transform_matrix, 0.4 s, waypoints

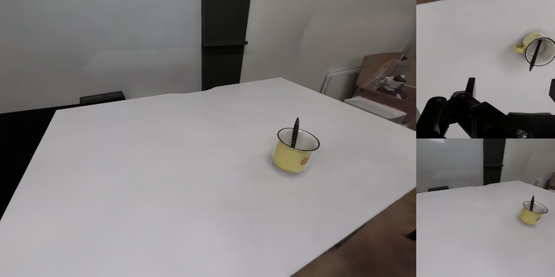R 351 -120 363, 15 -7 -99, 22 98 -4, 88. Camera 257 348 333, 70 -38 -60, -46 -89 2
matrix: -0.965 0.217 0.149 0.351 0.208 0.975 -0.071 -0.120 -0.161 -0.038 -0.986 0.363; gripper: 0.088

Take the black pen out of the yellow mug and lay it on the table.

matrix: -0.778 0.601 0.183 0.435 0.582 0.799 -0.153 -0.048 -0.238 -0.012 -0.971 0.237
